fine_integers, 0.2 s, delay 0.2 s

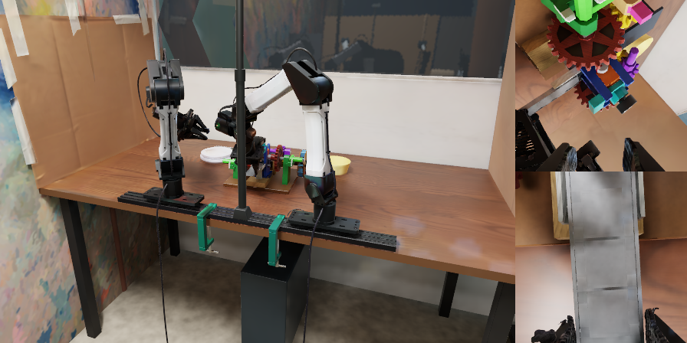R 168 39 102, 41 1 -91, 3 -100 0, 33. L 215 235 199, 47 -72 -52, 79 8 61, 29. Camera -982 -405 575, 88 32 -36, 34 -94 0
16783,3868,10201,-30685,-483,-6640,3306,21529,23521,19878,16475,13260,-1224,2934

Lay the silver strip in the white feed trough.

17069,4258,10211,-30718,-459,-6557,0,21544,23530,19864,16488,13243,-1218,2940
